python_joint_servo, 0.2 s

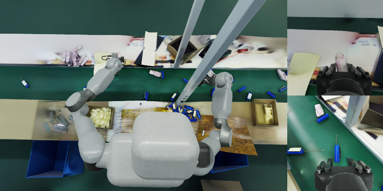R joints 138 -53 -150 71 -24 -25 -79, 554 -355 50, 31 40 -86, 81 -58 3, 42. L joints 6 -60 39 -60 -87 29 -36, 740 225 75, 68 4 -73, 7 -100 1, 35. Camera 16 6 1336, 30 1 -95, 2 -100 -1
right.servo_j([2.414, -0.924, -2.619, 1.247, -0.419, -0.429, -1.379])
right.gripper.move(0.042)
left.servo_j([0.100, -1.049, 0.684, -1.051, -1.516, 0.500, -0.620])
left.gripper.move(0.035)

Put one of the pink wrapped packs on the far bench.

right.servo_j([2.414, -0.917, -2.632, 1.246, -0.402, -0.431, -1.368])
left.servo_j([0.083, -1.049, 0.703, -0.971, -1.486, 0.499, -0.537])
left.gripper.move(0.018)
